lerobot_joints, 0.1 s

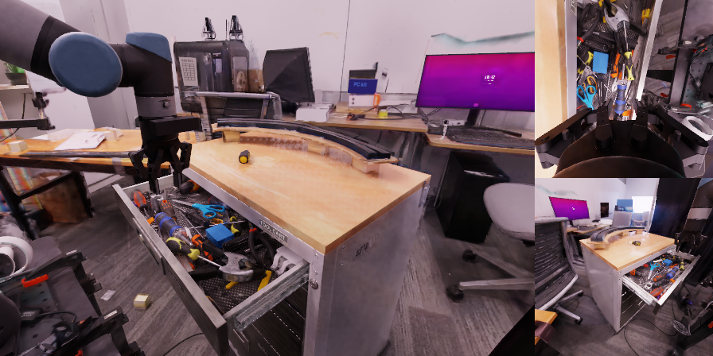R joints -189 -100 130 -117 -91 72, 368 74 35, -6 -1 -100, -99 -15 6, 44. Camera 201 -495 295, 58 71 -41, 77 -64 -1
{"j1.pos": -188.9, "j2.pos": -100.1, "j3.pos": 130.2, "j4.pos": -117.2, "j5.pos": -90.9, "j6.pos": 72.3, "grip.pos": 52}

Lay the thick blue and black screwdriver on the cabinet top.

{"j1.pos": -186.9, "j2.pos": -93.8, "j3.pos": 133.0, "j4.pos": -125.2, "j5.pos": -90.6, "j6.pos": 80.6, "grip.pos": 52}
